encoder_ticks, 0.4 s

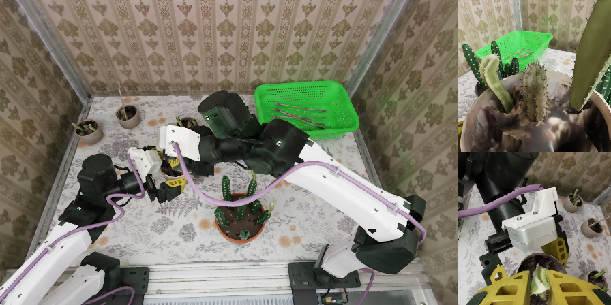R joints 57 90 102 -47 -16 -33, 200 88 366, 20 81 -56, 95 -2 31, 10. L joints -18 48 29 6 42 10, 237 107 253, 47 -86 -17, -88 -48 -1, 83. Camera -91 -12 840, 54 -3 -84, -3 -100 2
2693,3069,3214,1508,1867,1673,10,1841,2599,2379,2115,2529,2160,83

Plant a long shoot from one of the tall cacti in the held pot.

2695,3075,3216,1500,1869,1673,7,1841,2599,2379,2115,2529,2160,72
